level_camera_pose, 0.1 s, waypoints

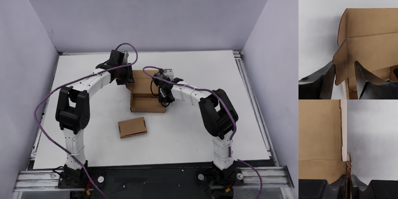R 70 928 564, 2 86 50, 100 -1 -2, 6. L -116 880 651, 30 79 54, 95 -31 -7, 33. Camera 969, -1 85 52, 100 1 0
R518732391502586550600499498006 L471720413530579554595469493033

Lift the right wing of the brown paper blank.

R518732390502588548600499498000 L471720412516582554598483497033
